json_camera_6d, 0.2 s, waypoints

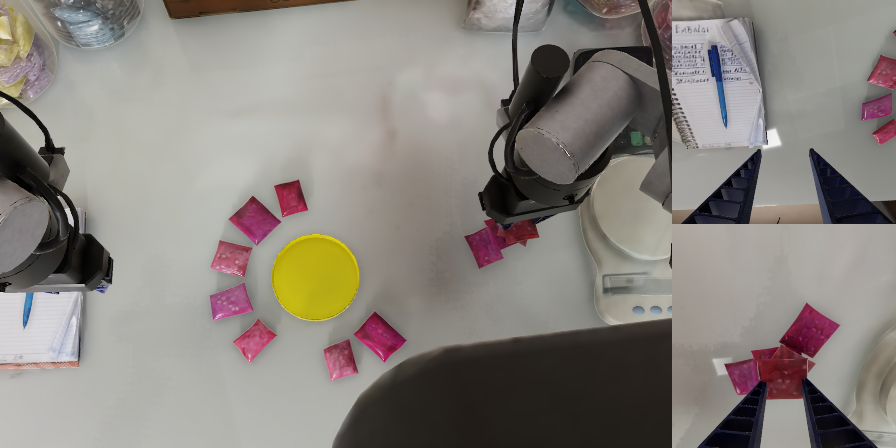R 236 -3 920, 0 29 96, 98 -20 6, 35. L -292 71 810, 0 28 96, 100 -2 1, 51. Camera 919, 0 -28 -96
{"right": {"position": [0.236, -0.003, 0.920], "rotation": [-0.210, -0.937, 0.278, 0.978, -0.200, 0.064], "gripper": 0.035}, "left": {"position": [-0.292, 0.071, 0.810], "rotation": [-0.024, -0.959, 0.281, 1.000, -0.023, 0.007], "gripper": 0.051}}

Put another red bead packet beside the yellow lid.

{"right": {"position": [0.235, -0.004, 0.916], "rotation": [-0.210, -0.938, 0.276, 0.978, -0.200, 0.065], "gripper": 0.000}, "left": {"position": [-0.292, 0.071, 0.810], "rotation": [-0.024, -0.960, 0.280, 1.000, -0.023, 0.006], "gripper": 0.051}}
